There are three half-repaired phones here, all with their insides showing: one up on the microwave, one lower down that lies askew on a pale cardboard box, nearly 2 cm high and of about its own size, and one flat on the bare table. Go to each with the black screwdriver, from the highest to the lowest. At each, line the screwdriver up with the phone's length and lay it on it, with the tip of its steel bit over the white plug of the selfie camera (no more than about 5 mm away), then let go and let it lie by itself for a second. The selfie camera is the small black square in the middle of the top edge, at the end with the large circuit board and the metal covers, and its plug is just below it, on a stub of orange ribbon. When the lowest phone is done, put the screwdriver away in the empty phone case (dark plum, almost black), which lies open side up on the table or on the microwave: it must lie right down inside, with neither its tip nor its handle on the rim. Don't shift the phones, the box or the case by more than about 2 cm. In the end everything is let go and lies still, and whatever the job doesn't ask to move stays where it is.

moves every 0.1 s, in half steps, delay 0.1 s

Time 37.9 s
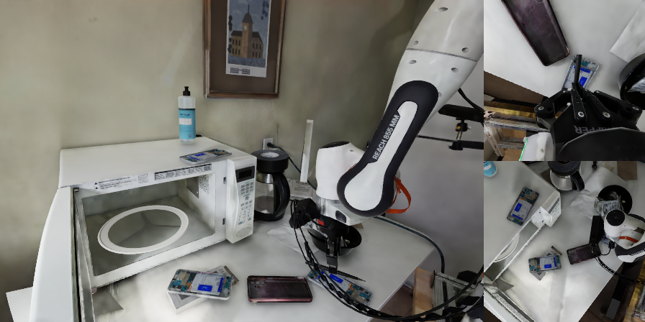C517 R567623386511599492543503590010e607461348

hold
hold
hold
hold
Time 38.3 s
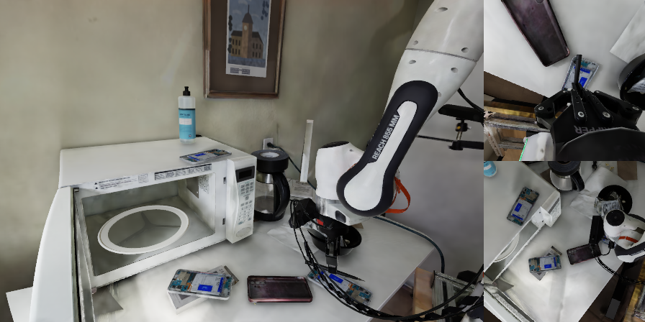C517 R566623386511599492542502590010e606462349

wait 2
R505510503500504500491
R508520506499508498491
R508526508502512499491
R509528510502512499491
R504526507501510498491
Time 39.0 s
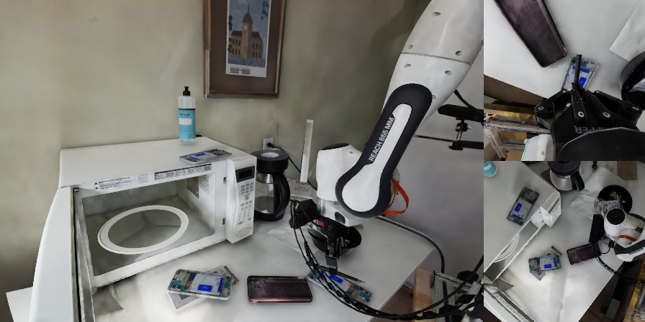C517 R568625387511599491547503588010e604462350

R501518504501506498491
R500516506502514499491
R502516506502522499491
R503516505502524499491
